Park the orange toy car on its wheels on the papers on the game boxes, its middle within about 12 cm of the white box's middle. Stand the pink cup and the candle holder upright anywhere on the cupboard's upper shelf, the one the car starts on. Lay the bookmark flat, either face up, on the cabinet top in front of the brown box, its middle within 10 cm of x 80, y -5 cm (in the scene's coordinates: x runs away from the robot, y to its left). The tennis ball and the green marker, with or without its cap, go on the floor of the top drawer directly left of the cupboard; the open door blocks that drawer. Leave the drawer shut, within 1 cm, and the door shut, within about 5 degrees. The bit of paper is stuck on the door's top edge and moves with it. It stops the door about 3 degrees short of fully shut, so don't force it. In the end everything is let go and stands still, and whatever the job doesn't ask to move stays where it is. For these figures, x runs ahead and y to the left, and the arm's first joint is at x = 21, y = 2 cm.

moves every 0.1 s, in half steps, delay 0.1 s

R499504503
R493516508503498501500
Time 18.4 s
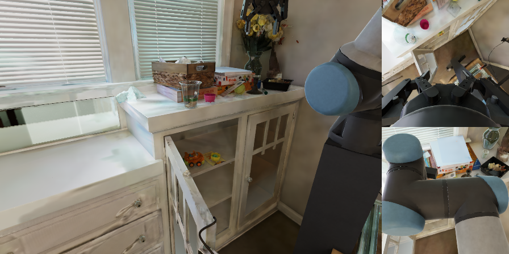C523 R563490432498600500600502506085

R484534517507494501500
R477554525510490502500
R470570529512488501500
R466582529512488501500
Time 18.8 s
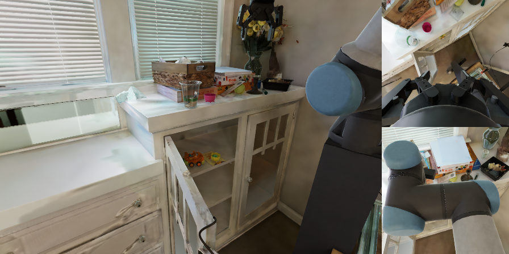C523 R560496436497600505600502509085

R462590527514486502500
R461598520517484502500
R461600511520482503500
R462600502519482501500
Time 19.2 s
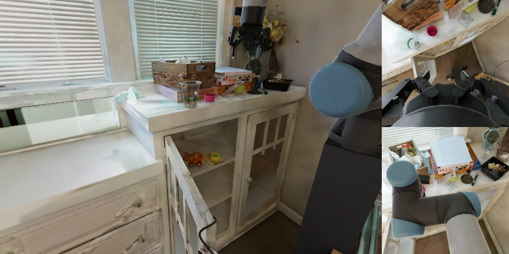C523 R553512441495599515598502519085

R468596494517482502500
R472592485517484502500
R479584477518484504500
R482572471518486504500
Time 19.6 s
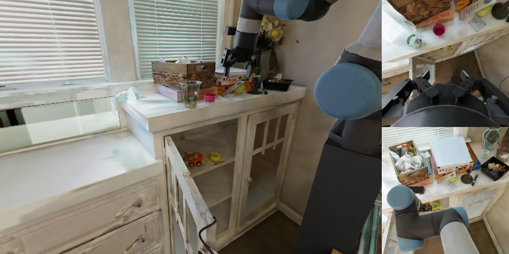C523 R547528441490596526596502529085

R490562467515486503500
R492552468513488502500
R498542470510490502500
R499530476507492501500
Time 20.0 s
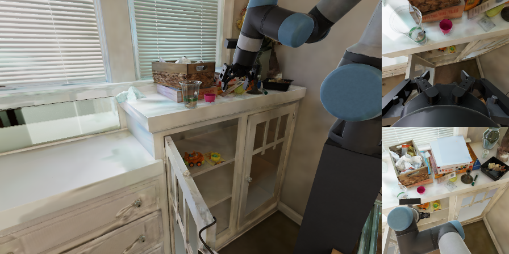C523 R544538436485593535593501537085

R502518483
R502510490
R503506494
R502506495
